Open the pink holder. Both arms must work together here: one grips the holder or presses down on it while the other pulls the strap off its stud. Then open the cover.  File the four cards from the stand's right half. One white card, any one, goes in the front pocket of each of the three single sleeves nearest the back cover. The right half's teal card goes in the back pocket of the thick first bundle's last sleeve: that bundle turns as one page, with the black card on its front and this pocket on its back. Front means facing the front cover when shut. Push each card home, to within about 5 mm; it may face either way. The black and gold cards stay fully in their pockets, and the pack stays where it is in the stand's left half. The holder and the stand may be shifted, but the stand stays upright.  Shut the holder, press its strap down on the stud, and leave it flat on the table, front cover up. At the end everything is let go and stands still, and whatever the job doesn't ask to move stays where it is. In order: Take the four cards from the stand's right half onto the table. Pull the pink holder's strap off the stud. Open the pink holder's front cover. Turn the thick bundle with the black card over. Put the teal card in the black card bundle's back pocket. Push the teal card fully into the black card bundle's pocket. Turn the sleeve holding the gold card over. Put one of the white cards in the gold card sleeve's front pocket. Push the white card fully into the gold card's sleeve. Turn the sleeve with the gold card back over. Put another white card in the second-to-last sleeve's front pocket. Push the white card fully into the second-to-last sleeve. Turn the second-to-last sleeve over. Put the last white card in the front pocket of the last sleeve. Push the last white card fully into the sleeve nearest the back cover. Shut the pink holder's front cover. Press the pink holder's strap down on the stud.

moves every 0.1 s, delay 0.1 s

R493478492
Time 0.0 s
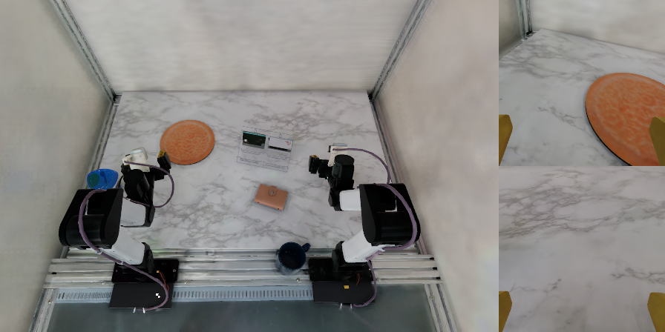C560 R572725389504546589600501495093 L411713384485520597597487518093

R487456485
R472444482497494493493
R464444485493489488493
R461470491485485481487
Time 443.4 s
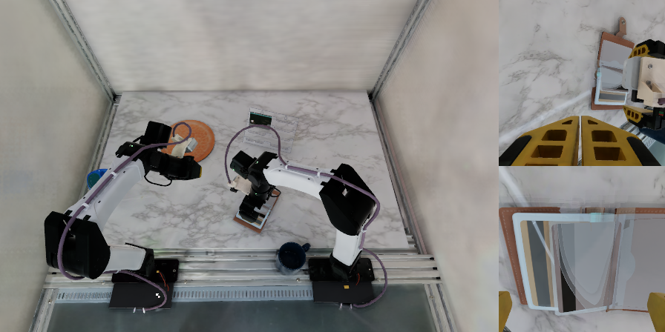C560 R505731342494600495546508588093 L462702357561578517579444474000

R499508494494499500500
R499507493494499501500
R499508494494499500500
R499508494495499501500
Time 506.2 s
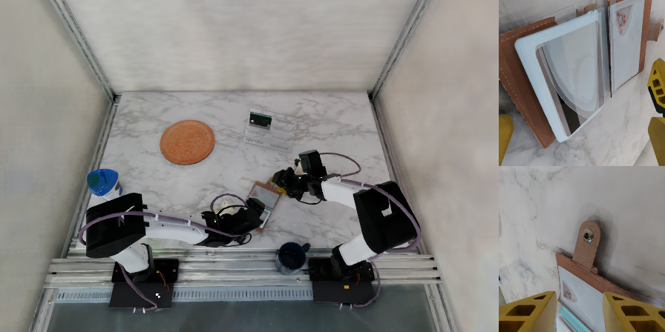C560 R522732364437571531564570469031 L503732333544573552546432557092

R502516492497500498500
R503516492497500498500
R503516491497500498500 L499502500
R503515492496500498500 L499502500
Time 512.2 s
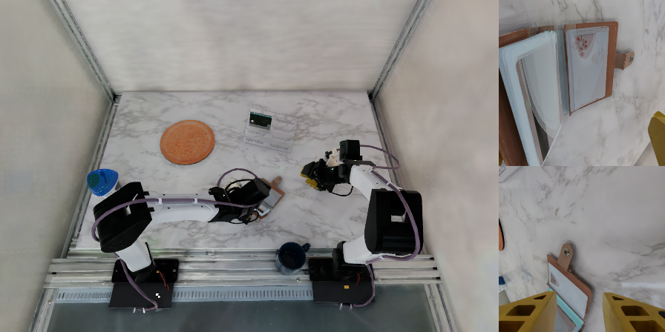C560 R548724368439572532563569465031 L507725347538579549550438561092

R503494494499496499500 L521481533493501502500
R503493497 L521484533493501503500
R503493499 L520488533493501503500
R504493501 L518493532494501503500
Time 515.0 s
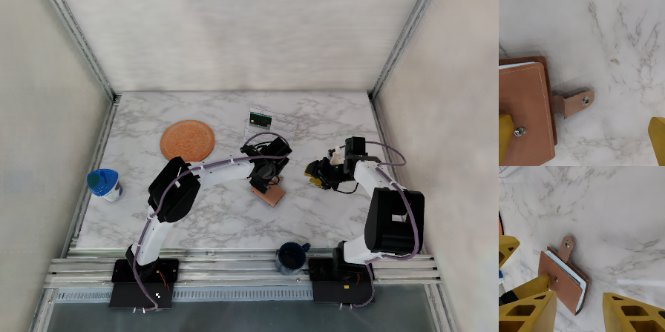C560 R549722366438573529565568467031 L521730372529590534557455569092

hold
hold
hold
hold
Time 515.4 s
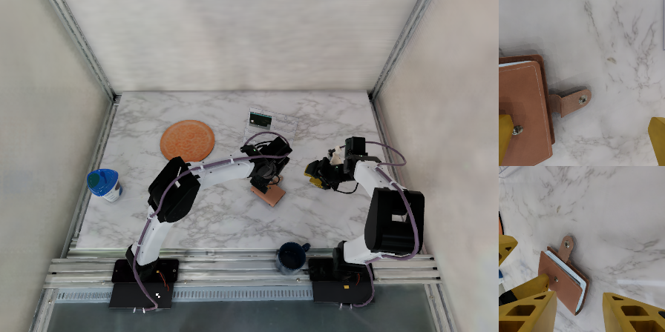C560 R549722366438573529565568467031 L522729372529589535557455569092

hold
L496492498500503499493
L494484496501507498493
L487487492502517496474
L480489489503526493478
L477490486505532490467
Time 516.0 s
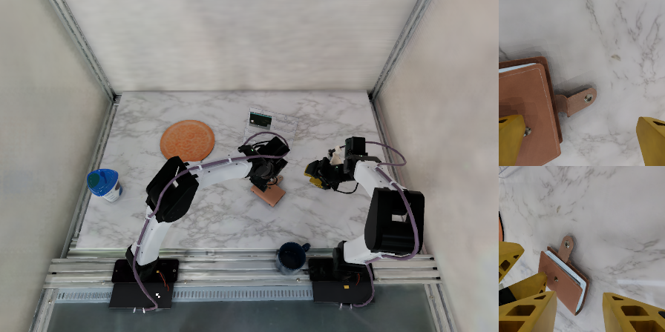C560 R549722366438573529565568467031 L519730371532590531563456564069

L483487488507536487478
R487509501500507500500 L489487487508538485466
R474517503500513500500 L491488485508540485478
R464523506500518500500 L491491483508540485473
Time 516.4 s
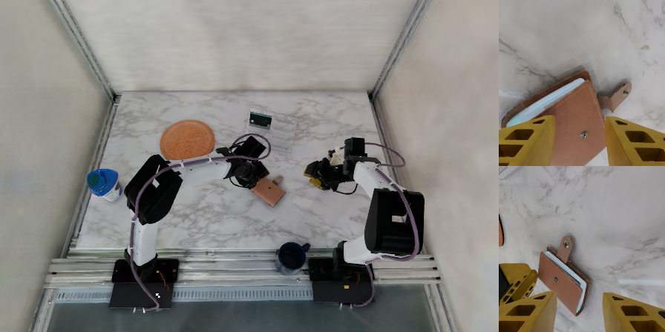C560 R548723365439573529564568464031 L510732368545587520576451543027

R463521517503522499500 L490493480508539485484
R473515528506521499500 L496497481507530487488
R480510533508518500500 L502500481506520489500
R486508534508514500500 L507499486505512491500
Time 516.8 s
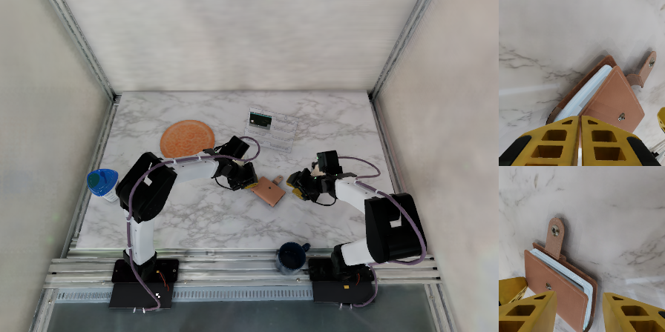C560 R535731362443576533561565454031 L506735365557582506580443517000

R487514528506510500500 L505502488503507494500
R491512520505506499500 L503502489501505496500
R496507515505504500500 L501502489500504497500
R500503513505503499500 L500502489499503498500
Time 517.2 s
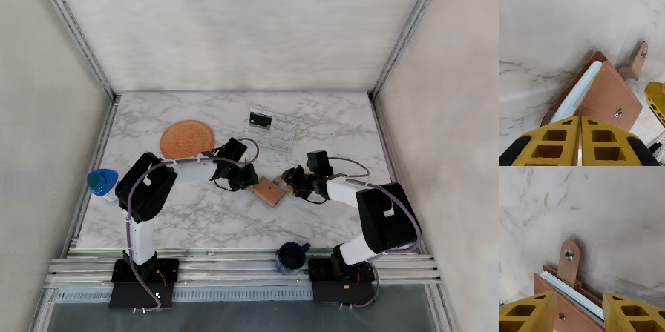C560 R531734367446575539557566451031 L507735365562579506578438510000

R500503510504502499500 L500502489499502499500
R501504508504502499500 L500502490
R500504508503502499500 L500502490
R500504506503501499500 L499502490
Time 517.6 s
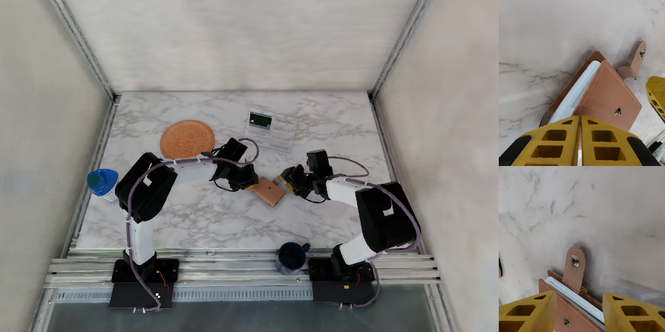C560 R531734369447574541556567451031 L508735365562578506577437509000

R499503505 L499502490
R499500503 L499502490
L499502490497502500500
L499502491497502501500
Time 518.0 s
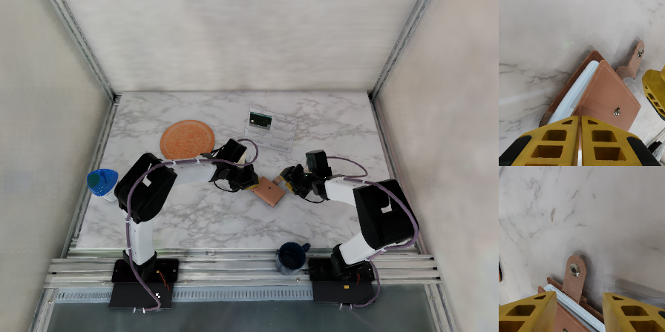C560 R531735370447573543556568452031 L508735365563577507577436508000

L498502491497502501500
L498502493497501501500
L497502494
L498502495
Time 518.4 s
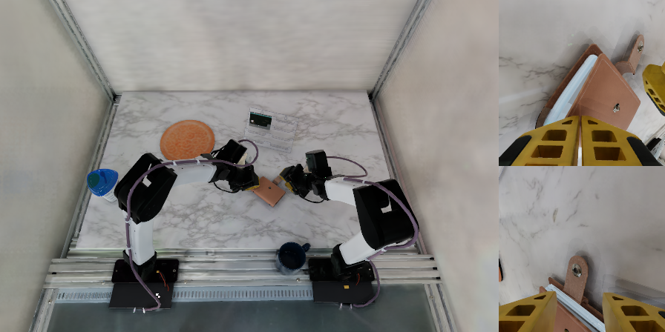C560 R531735370447573543556568453031 L508735363564577506576436508000

L498502497
L498502498
L498502498
L498502498
L498502499
L498502499
L498502499
L498501499
L498502499
L498502499
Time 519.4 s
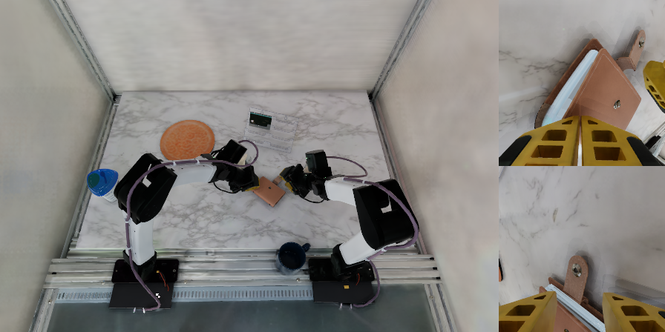C560 R531735370447573543556568453031 L508735363564577505576436508000

L498502500
L498501500
R498504500 L499501500
R496507500
R496507500 L499502500
R498505502
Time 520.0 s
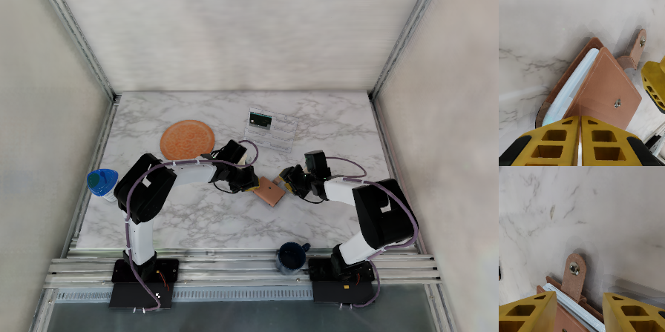C560 R530736369447574542556567452031 L508735362564577504576436508000

R496501507
R492499511
R489498514
R488498515
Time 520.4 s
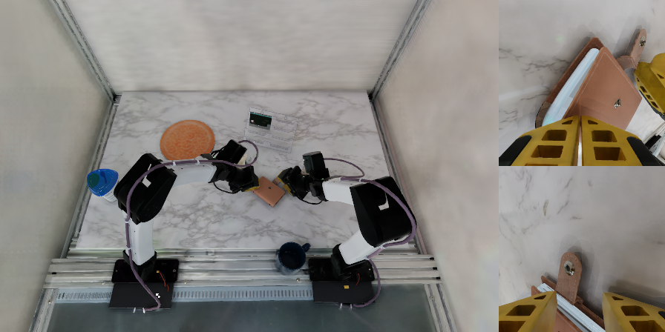C560 R529737369447574542557567452030 L508735362564577504576436508000

R489498516
R489498516
R492493514
R495487511
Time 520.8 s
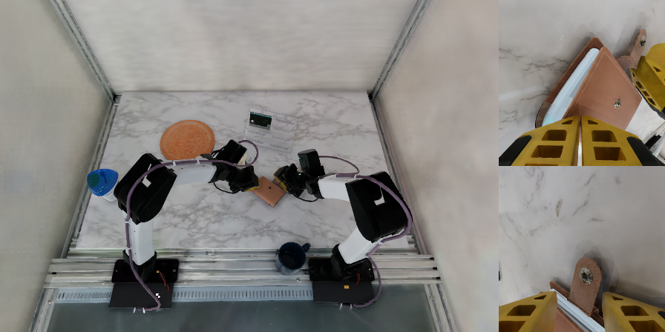C560 R525737372447574542557568453030 L508735362564577504576436508000

R496483507
R495478505
R491475502
R489473501503501501500
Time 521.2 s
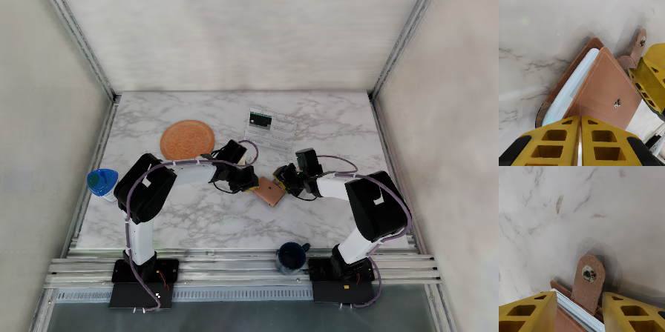C560 R525737371448575541557566451030 L508735362564577504576436508000

R487475500503501502500
R485477499503500503500
R484478499503499504500
R484479501503498505500
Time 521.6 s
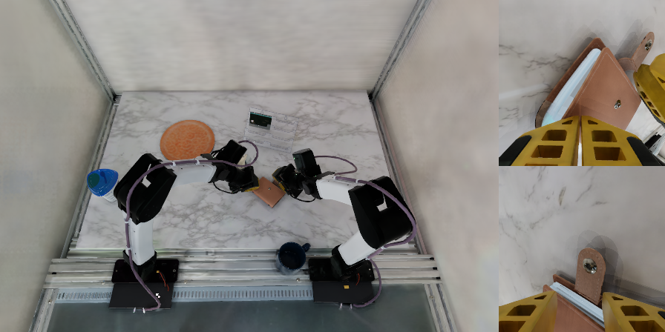C560 R525735370453578542559563450030 L508735362564577504577436509000

R483479500503498506500 L500501502
R481480498503497507500 L500501502
R480480496503497507500 L500501502
R479480496503497508500 L500501503
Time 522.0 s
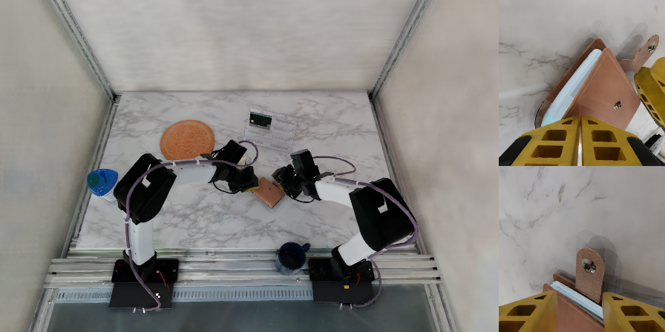C560 R524735369455578543560562449030 L507735362564577503577436509000

R479481496503496509500 L501501503
R480481498503496509500 L501501503
R481481499503495509500 L501501504
R481481499503495509500 L501501504
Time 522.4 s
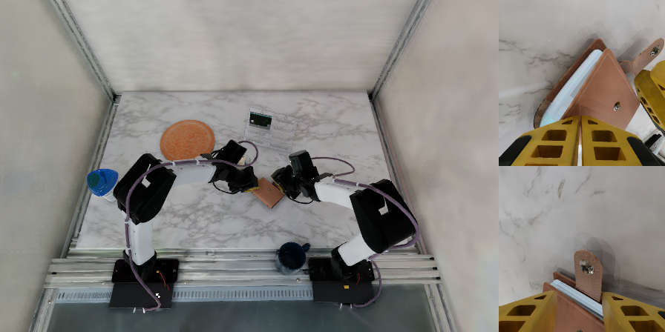C560 R524734368456579543560562448030 L507735362563577503577437509000

R481481499503495509500 L501501504
R481481499503495509500 L501501504
R481482499503495509500 L501501504
R481482500503495509500 L502501504
R483483501503495508500 L502501504
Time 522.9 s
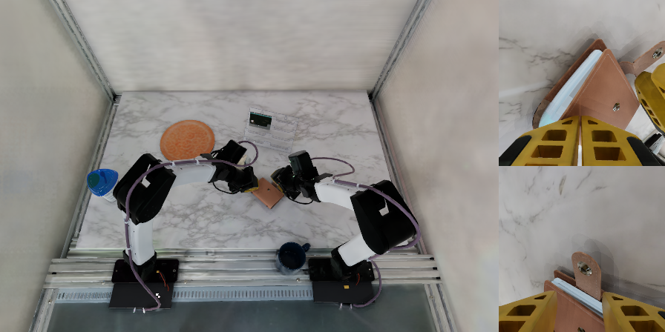C560 R523734368456579543559562448030 L507735361563578503577437509000

R483484501503495508500 L502501505
R483484501503495508500 L502501505
R488487501503495508500 L502501505
R492489501503495508500 L502501505
R495492501503495508500 L502501505
R500494503504496507500 L502501505
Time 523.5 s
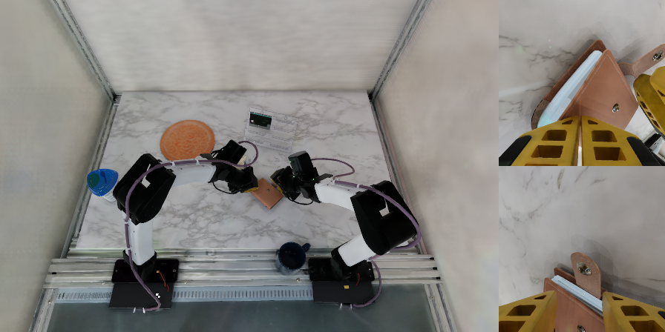C560 R523734367454578542558562448030 L507735361563578503577437510000

R504496503504496506500 L502501505
R508499503504496505500 L502501505
R512500504503497503500 L503500505
R514500504503497501500 L502500505
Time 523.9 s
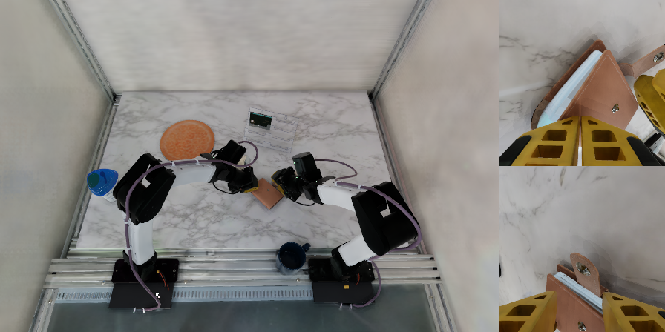C560 R523734366449575542556566450030 L507735361563578503577437510000

R516501505503499499500 L502500504
R514501505503499498500 L503500504
R514502506503500498500 L503500504
R515503508503500498500 L503500504
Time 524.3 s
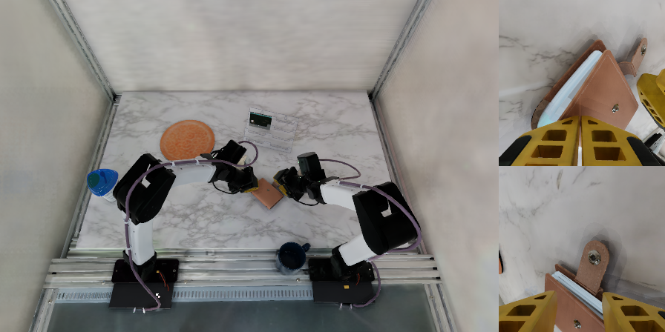C560 R525734366446574541555568451030 L507735361563578503577437510000

R517504509503501498500 L502500504
R517505509502500497500 L503500504
R514506507502500497500 L503500504
R512507505501500497500 L503500504
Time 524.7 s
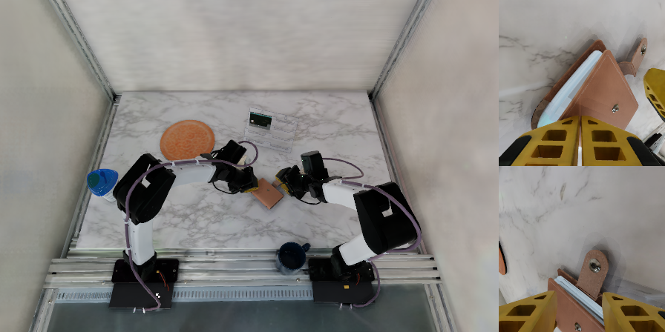C560 R527733368445572542554569452030 L507735361563578503577437510000

R510507504501500497500 L503500504
R510507505501501497500 L503500504
R511507505501501497500 L503501504
R511507505500501496500 L503500504
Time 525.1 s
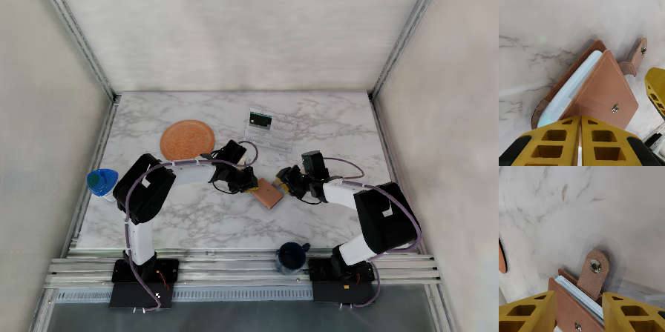C560 R527733368445572542555569453030 L507735361563578503577437510000

R509508503500501497500 L503500504
R505506501 L502500504
R503504501 L503500504
R503502501 L503500504
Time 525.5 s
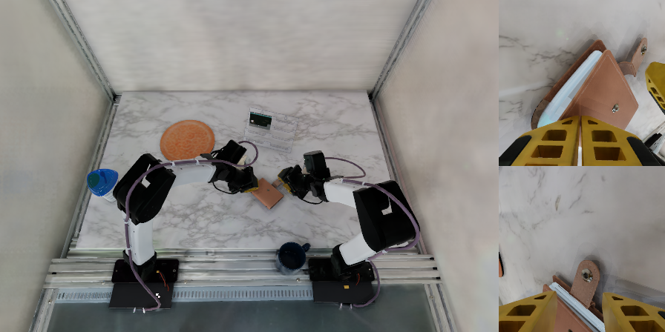C560 R529734369446573542556568453030 L507735361563578503577437510000

R503502501 L503500504
R502501501 L503500504
L502501503
L502500503
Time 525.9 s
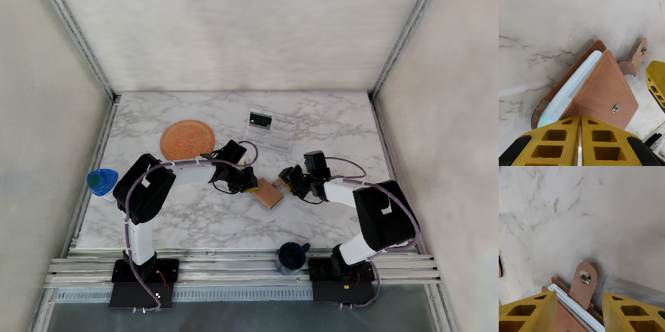C560 R529735369446573542556568453030 L507735361563578503577437510000

R501505500500507499500 L502501503
R500510499500513499500 L502501503
R500509499499512500500 L502501503
R498504501499508501500 L502501503
R497500505500505501500 L502501503
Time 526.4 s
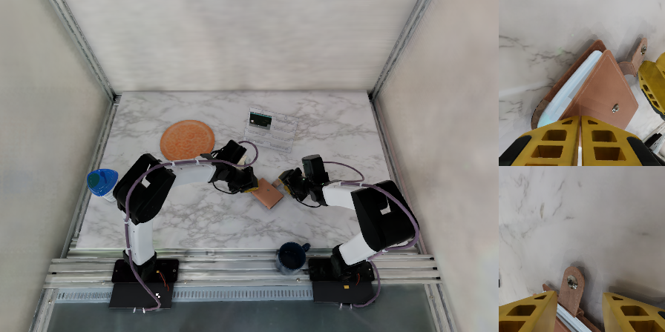C560 R530737369451574547554568449030 L507735361563578503577437510000

R494500506499503501500 L502501503
R491500506 L502501503
R490500507 L502501503
R491500505 L502500503
